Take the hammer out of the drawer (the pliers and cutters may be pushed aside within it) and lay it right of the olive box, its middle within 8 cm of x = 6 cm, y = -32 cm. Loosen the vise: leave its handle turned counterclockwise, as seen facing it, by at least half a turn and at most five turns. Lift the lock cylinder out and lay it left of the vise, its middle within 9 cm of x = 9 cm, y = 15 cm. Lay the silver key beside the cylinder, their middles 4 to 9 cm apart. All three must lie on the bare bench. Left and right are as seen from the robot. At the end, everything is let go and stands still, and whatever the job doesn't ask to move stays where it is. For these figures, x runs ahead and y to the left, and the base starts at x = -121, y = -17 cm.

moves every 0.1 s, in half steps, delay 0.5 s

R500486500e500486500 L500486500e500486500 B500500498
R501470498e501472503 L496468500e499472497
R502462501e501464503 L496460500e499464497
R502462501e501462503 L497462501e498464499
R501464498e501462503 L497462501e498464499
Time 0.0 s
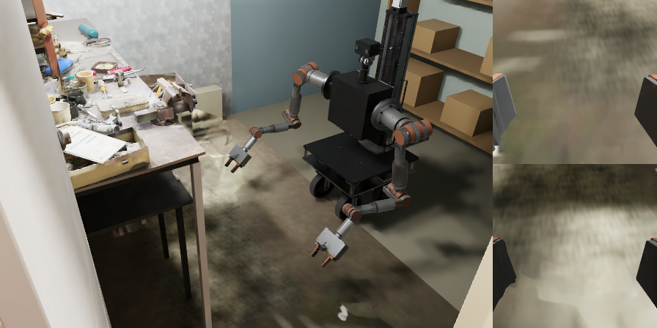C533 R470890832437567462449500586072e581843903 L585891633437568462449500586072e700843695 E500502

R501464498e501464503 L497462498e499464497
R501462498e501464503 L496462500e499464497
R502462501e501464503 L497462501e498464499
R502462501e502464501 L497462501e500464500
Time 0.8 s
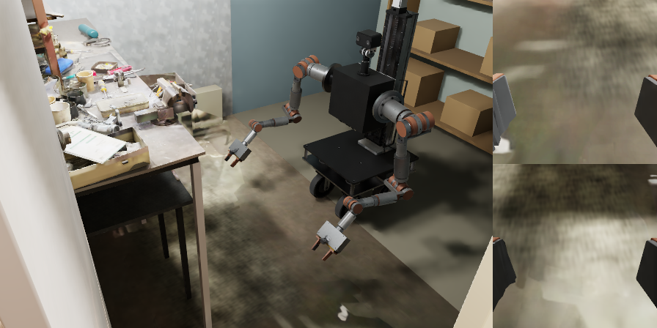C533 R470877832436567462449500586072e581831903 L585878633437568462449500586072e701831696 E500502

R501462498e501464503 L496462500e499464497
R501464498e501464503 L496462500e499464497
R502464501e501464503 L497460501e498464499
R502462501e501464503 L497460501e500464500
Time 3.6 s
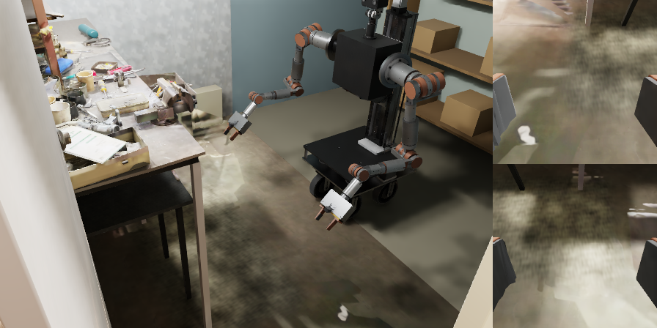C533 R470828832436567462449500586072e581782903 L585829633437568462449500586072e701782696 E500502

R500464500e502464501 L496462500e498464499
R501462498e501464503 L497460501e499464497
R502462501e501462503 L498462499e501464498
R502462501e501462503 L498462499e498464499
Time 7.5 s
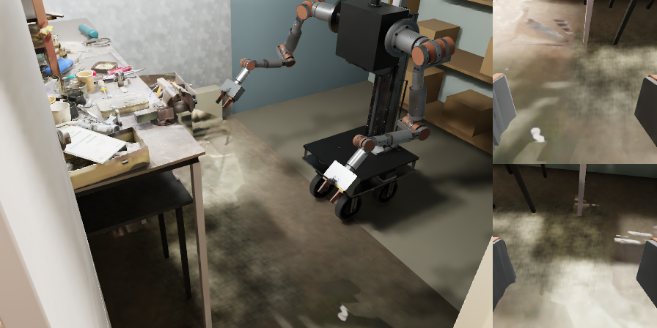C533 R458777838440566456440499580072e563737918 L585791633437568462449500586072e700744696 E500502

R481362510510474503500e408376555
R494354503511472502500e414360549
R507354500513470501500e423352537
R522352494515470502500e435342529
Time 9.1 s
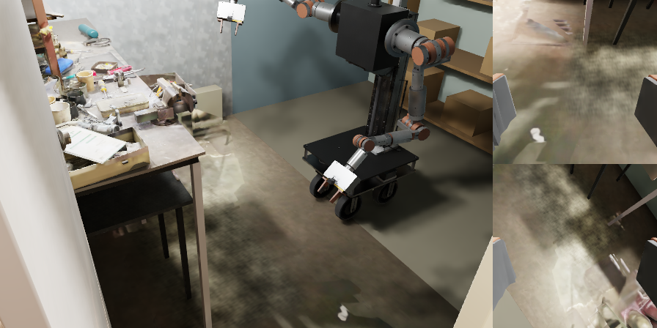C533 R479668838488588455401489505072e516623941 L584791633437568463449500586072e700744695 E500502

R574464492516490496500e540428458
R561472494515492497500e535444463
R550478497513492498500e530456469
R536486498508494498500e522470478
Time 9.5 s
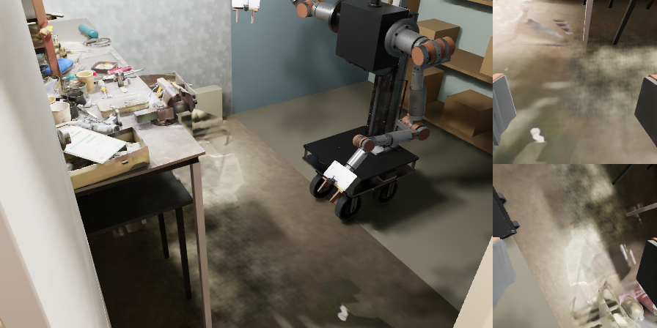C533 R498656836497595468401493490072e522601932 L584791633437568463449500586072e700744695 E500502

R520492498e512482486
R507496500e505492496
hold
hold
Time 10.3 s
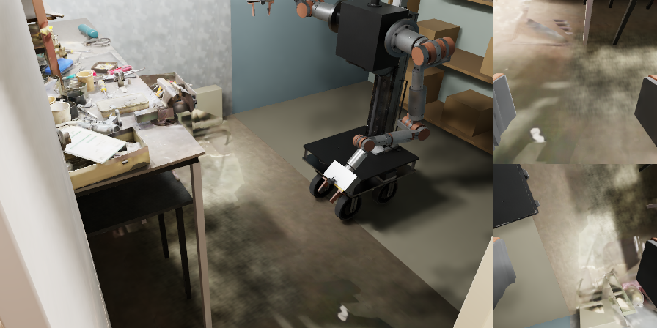C533 R517648834503598482402499480072e532584921 L584791633437568463449500586072e700744695 E500502

B514505504
B517506505
B518507505
B518507506
B518507506
B518507506
B518506506
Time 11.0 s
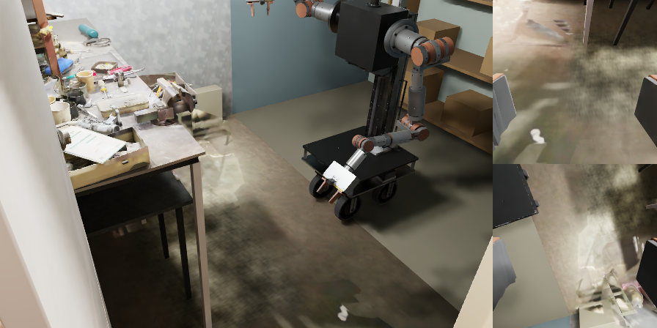C533 R516648833503598482402499480072e531584920 L583791632437568462449500586072e699744694 E500502

B519506505
B519506505
B519507506
B518507506
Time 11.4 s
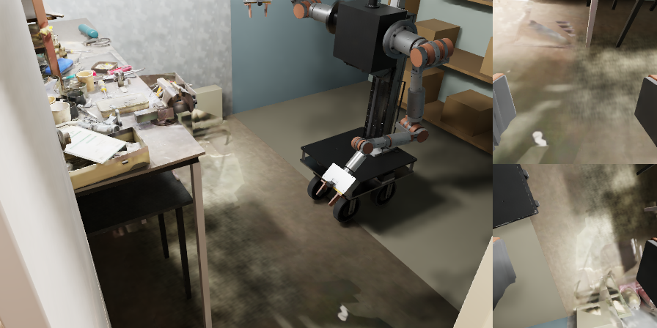C533 R512648826503598482402499479072e526584914 L582791627437568462448500585072e697744690 E500502

B518507506
B518507506
B518507506
B518507506
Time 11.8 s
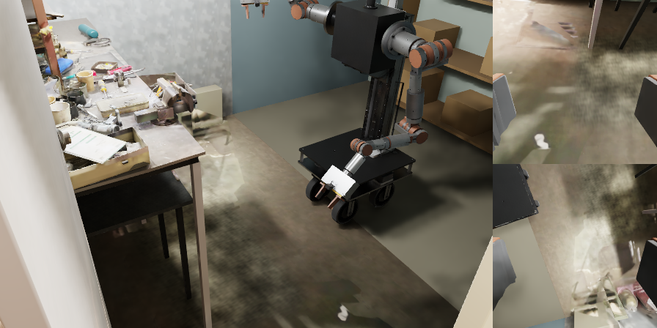C533 R509648822503598482402499478072e522584910 L581791623438568461447500585072e695744687 E500502

B518507506
B519507505
B519507505
B519507506
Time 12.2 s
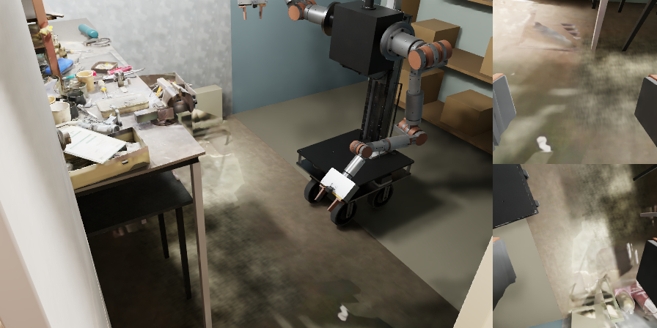C533 R506648816504598482403499477072e518584904 L580791618438568460446500584072e693744684 E500502

B518507506
B518507506
B518506506
B518506506
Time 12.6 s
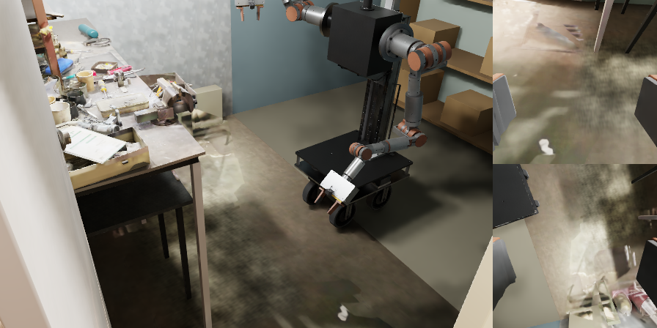C533 R503648811504598482403499476072e514584899 L579791613439568460445500584072e692744680 E500502

B518506506
B518507505
B519507505
B519507506
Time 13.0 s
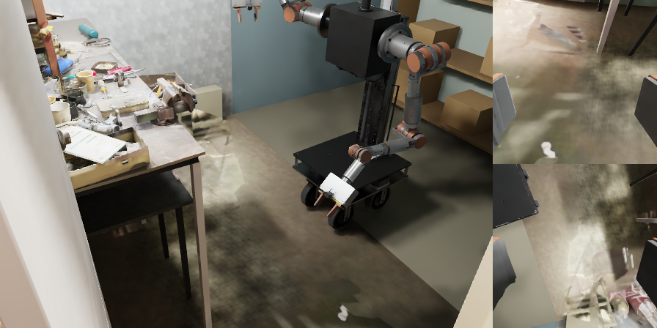C533 R500648805504598482403499475072e510584893 L578791608439568459444500583072e690744677 E500502

B519507506
B519507506
B518507506
B518507506
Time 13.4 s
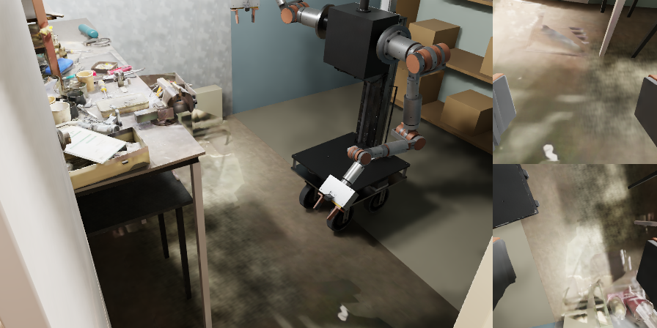C533 R496648800504598482404499474072e505584888 L576791604439568458443500582072e688744674 E500502

B518507506
B518506506
B518506506
B519506506
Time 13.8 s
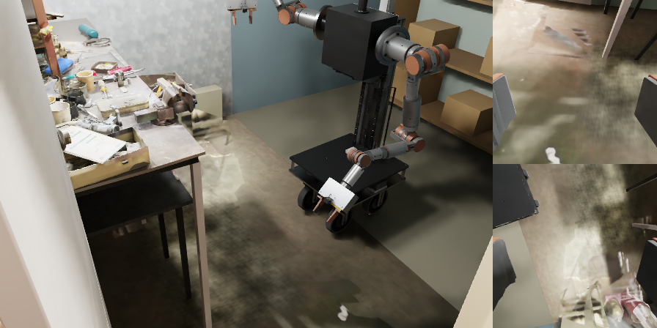C533 R493648794504598482404499473072e501584882 L575791599440568458443500582072e686744670 E500502

B519507505
B519507506
B518507506
B518507506
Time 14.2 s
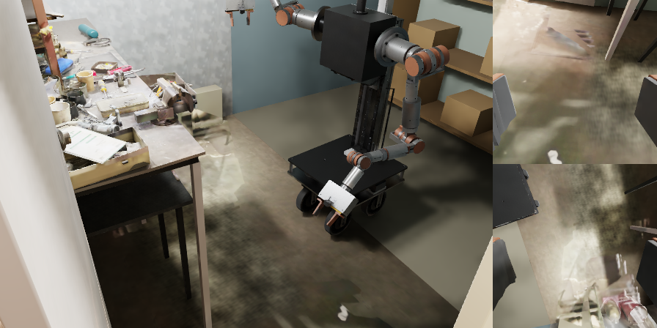C533 R490648788505598482404499471072e497584876 L575791594440568457441500581072e684744666 E500502

B518507506
B518507506
B519507505
B519507506
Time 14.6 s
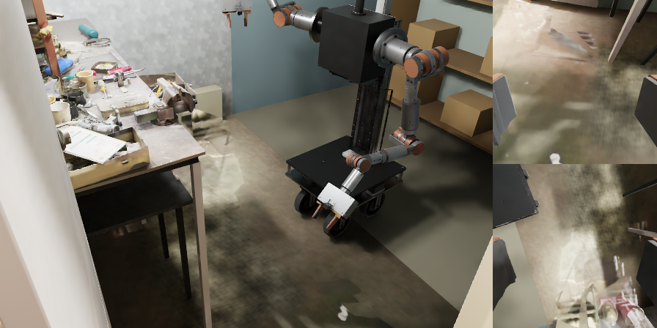C533 R487648783505598482404499471072e493584871 L574791590441568457441500581072e683744663 E500502

B519506506
B518506506
B518506506
B518507506
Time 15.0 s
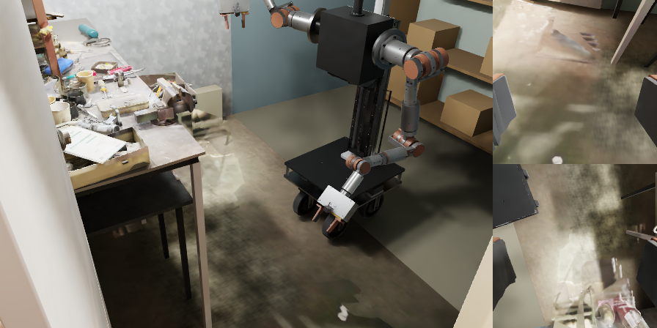C533 R484648777505598482405499470072e490584866 L573791585441568456440500580072e681744659 E500502

B518507506
B519507505
B519507505
B519507506
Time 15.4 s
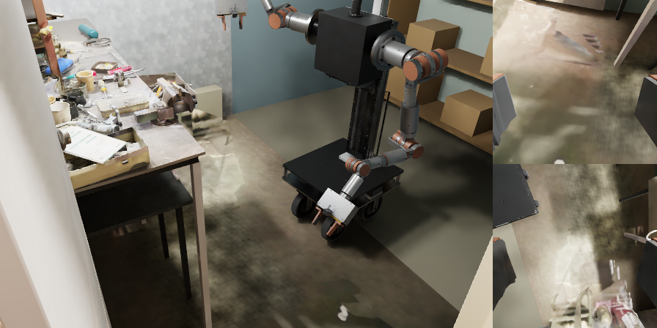C533 R481648771505598482405499468072e485584859 L572791580442568455439500579072e680744655 E500502

B518507506
B518507506
B518506506
B518506506
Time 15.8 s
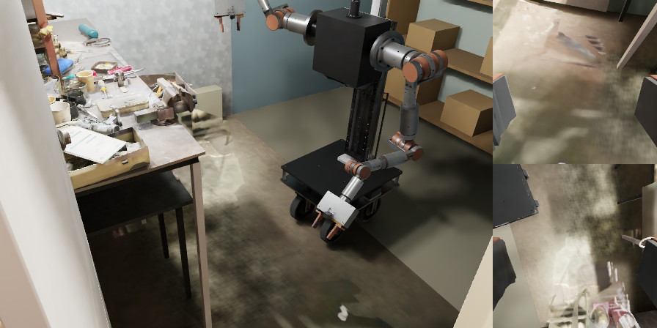C533 R478648765505598482405499467072e482584853 L571791575442568455438500579072e678744652 E500502

B519506505
B519507506
B519507506
B519507506
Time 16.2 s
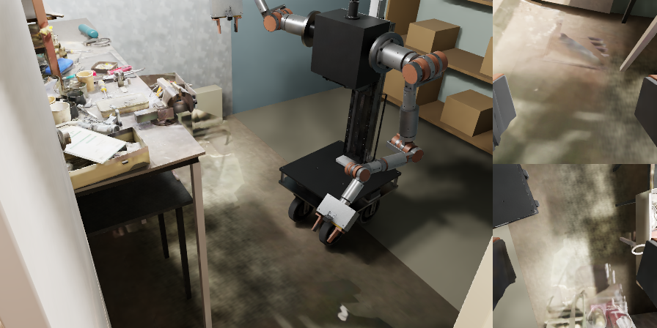C533 R476648760505598482406499466072e478584848 L571791571443568454437500578072e677744648 E500502

B518507506
B518507506
B518507506
B518507505
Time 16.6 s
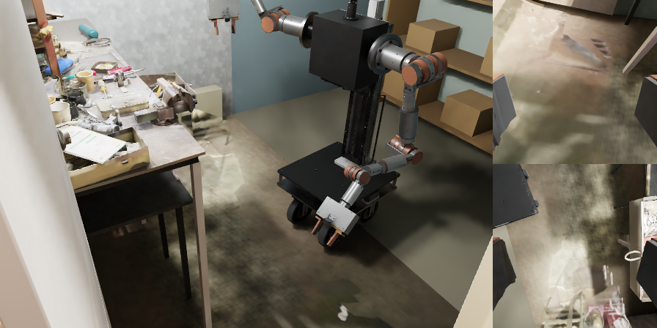C533 R473648754506598483406499466072e475584843 L570791566443568453436500577072e675744645 E500502

B519506506
B519506506
B519506506
B519507506
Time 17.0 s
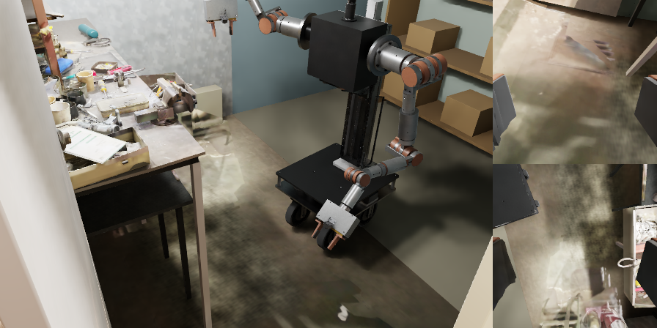C533 R471648747506598483407499464072e471584836 L570791560444568453435500576072e674744641 E500502

B518507506
B518507506
B518507505
B518507505
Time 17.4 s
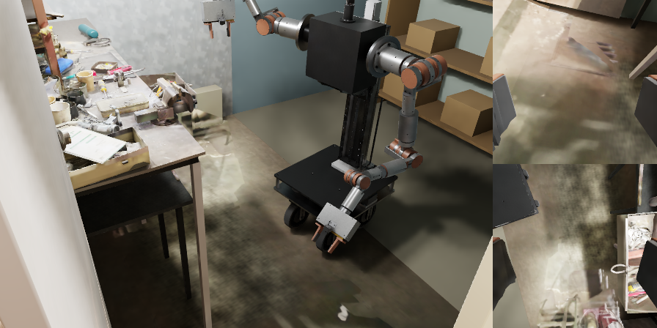C533 R468648742506598483407499463072e468584831 L569791556444568452435500576072e673744638 E500502

B519506506
B519506506
B519506506
B519507506
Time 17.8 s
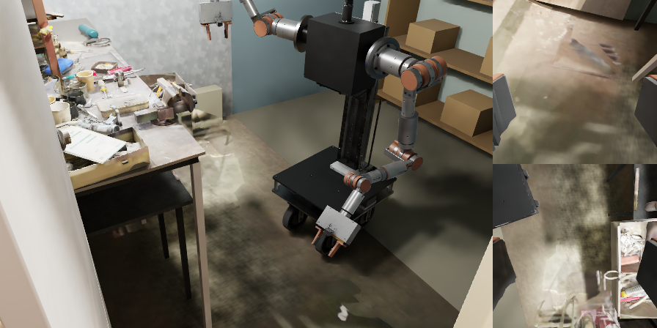C533 R466648736506598483407499462072e464584825 L569791551445568452434500575072e671744634 E500502

B518507506
B518507506
B518507506
B518507506
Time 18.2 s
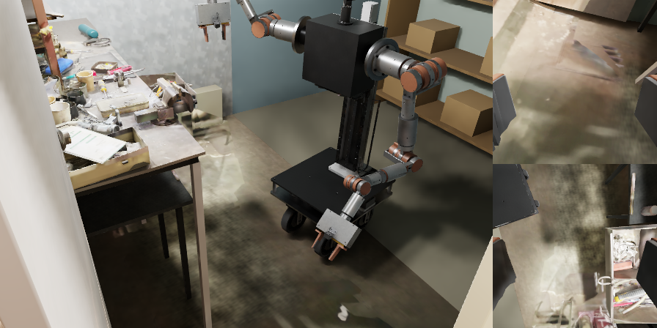C533 R464648731506598483408499461072e461584819 L568791547445568451433500574072e670744630 E500502

B519507506
B519506505
B519506505
B519506506
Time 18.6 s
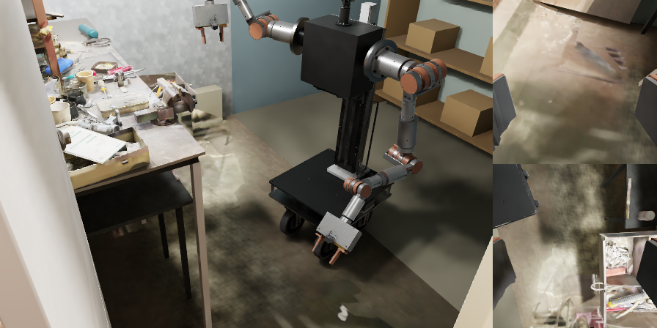C533 R461648724507598483408499460072e457584812 L568791541446568450432500574072e669744626 E500502

B518507506
B518507506
B518507506
B519507506
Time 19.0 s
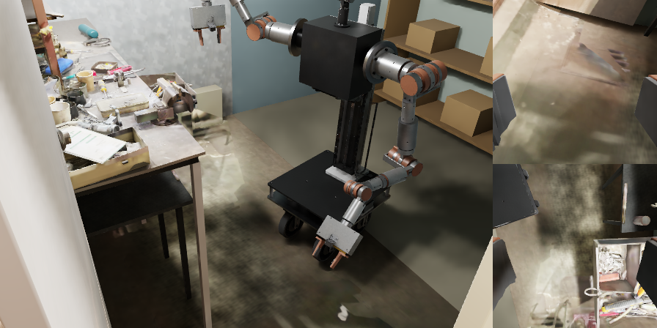C533 R459648718507598483409499459072e455584807 L568791537446568450432500573072e668744623 E500502

B519506506
B519506506
B519506505
B518507505
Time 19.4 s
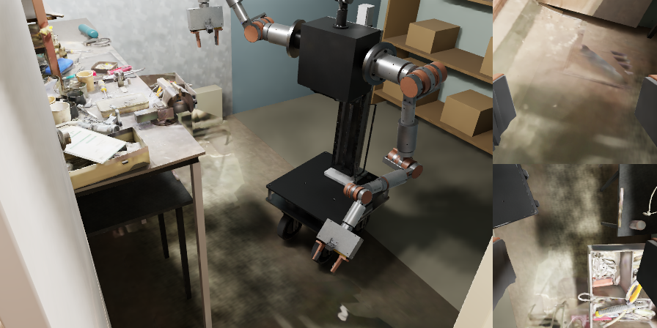C533 R457648712507598483409499458072e451584800 L568791532447568449431500572072e666744618 E500502

B518507506
B518507506
B518507506
B519506506
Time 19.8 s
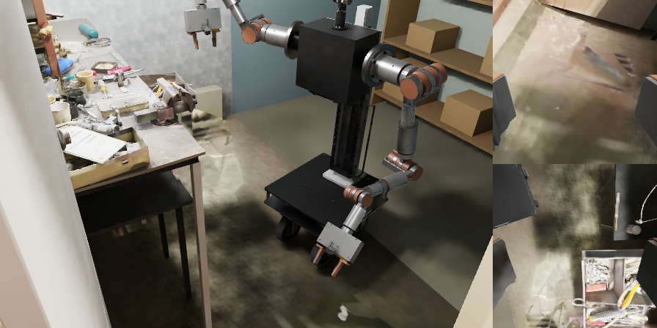C533 R455648706507598483410499457072e448584795 L567791527448568449430500571072e665744615 E500502

B519506506
B519506506
B519507506
B518507505
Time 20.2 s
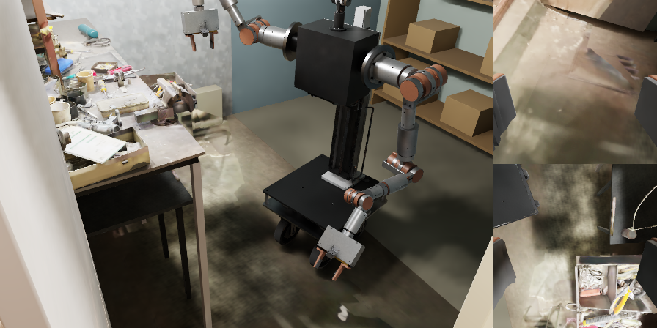C533 R452648700507598483410499456072e445584788 L567791522448568448429500571072e664744611 E500502

B518507505
B518507506
B519506506
B519506506
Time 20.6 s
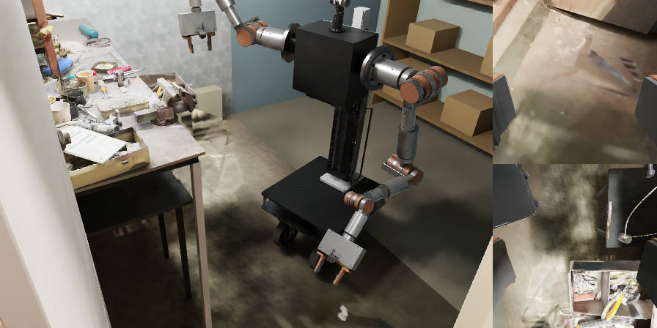C533 R451648694508598483410499455072e442584783 L567791518449568447428500570072e663744608 E500502

B519506506
B519507506
B518507506
B518507506
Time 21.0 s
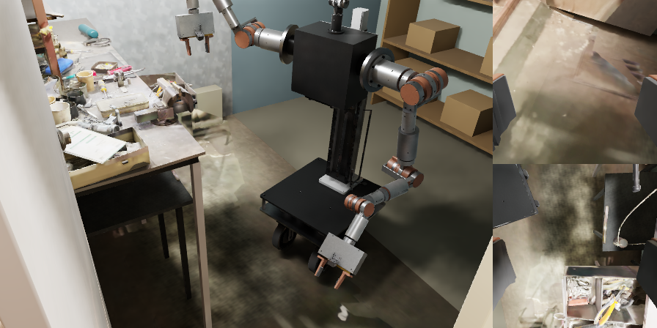C533 R449648688508598483411499454072e439584776 L567791512449568447428500569072e662744603 E500502

B518507506
B519506506
B519506505
B519506506
